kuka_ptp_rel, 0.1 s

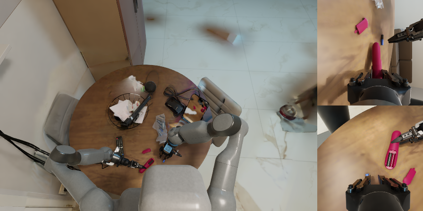R joints 44 72 -116 102 29 7 -31, 322 -7 45, -21 27 -94, 48 86 14, 23. L joints -16 -39 113 -84 -112 21 51, 262 115 27, -20 -89 -41, -13 -40 91, 27. Camera 19 -13 1325, 50 2 -87, 0 -100 -2

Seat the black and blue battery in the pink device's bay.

R: PTP_REL {A1 0.41, A2 1.07, A3 -0.25, A4 0.26, A5 -0.65, A6 -1.27, A7 -0.56}
R: GRIP(23.7)
L: GRIP(0.0)
